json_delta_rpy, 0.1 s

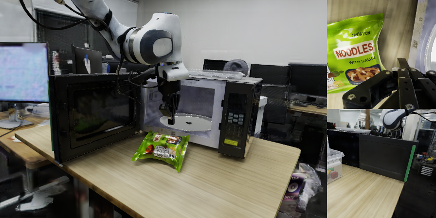R 707 -198 100, 23 3 -97, 95 20 23, 0. Camera 105 -600 311, 79 57 -23, 60 -80 5

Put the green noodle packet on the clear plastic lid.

{"arm": {"position": {"x": 0.2, "y": 0.1, "z": -3.2}, "rotation": {"roll": -0.1, "pitch": 0.2, "yaw": 0.0}, "grip": 0.01}}
